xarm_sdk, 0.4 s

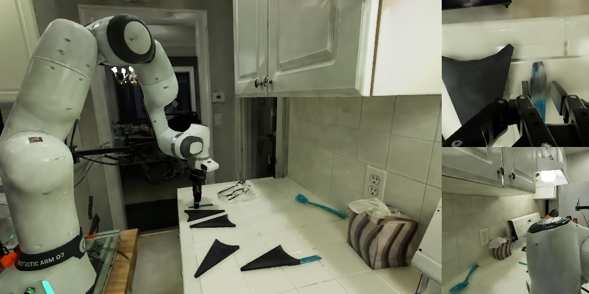R 367 342 13, -10 1 -99, 7 100 0, 30. Camera 282 -526 462, 22 95 -23, 97 -24 -4
arm.set_servo_cartesian([366.6, 341.7, 13.1, -179.9, -6.0, 175.8])
arm.set_gripper_position(290)

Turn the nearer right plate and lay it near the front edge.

arm.set_servo_cartesian([364.6, 339.2, 18.0, -180.0, -5.7, 175.6])
arm.set_gripper_position(282)
